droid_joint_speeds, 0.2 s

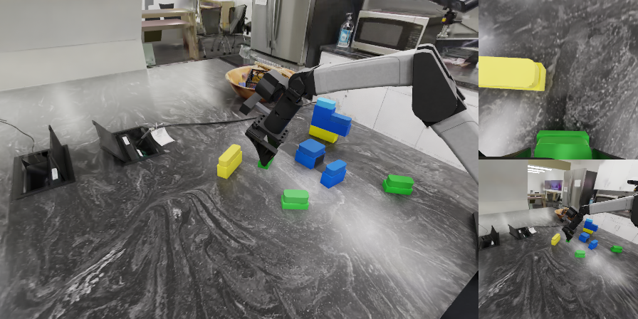R joints -2 140 122 -45 -5 -9, 543 -7 27, 44 8 -89, 15 -99 -2, 74. Camera 288 568 460, 43 -69 -58, -84 -54 2

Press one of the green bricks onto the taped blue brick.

[0.00, 0.02, 0.04, -0.02, 0.00, 0.00, 0.00]
